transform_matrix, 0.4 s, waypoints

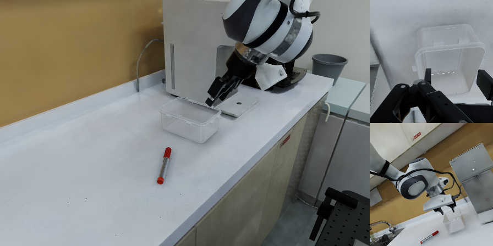R 532 -116 132, 47 11 -88, -5 99 10, 64. Camera 139 464 467, 57 -64 -51, -75 -66 0
matrix: -0.881 -0.049 0.471 0.532 0.003 0.994 0.109 -0.116 -0.474 0.097 -0.875 0.132; gripper: 0.064

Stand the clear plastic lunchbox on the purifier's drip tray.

matrix: -0.736 -0.038 0.676 0.565 0.008 0.998 0.064 -0.171 -0.677 0.053 -0.734 0.118; gripper: 0.047
